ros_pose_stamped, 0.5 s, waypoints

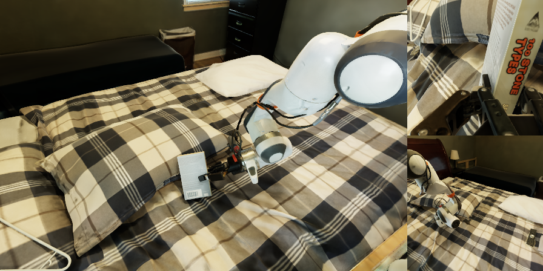R 560 288 101, 28 90 -33, 75 -42 -51, 30. Camera 151 488 729, 66 -33 -67, -45 -89 0
pose: {position: {x: 0.5597, y: 0.2882, z: 0.1009}, orientation: {x: -0.765, y: -0.281, z: -0.350, w: 0.461}}
gripper: {position: 0.0300}

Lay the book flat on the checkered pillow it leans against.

pose: {position: {x: 0.5569, y: 0.2850, z: 0.1046}, orientation: {x: -0.769, y: -0.283, z: -0.351, w: 0.453}}
gripper: {position: 0.0004}
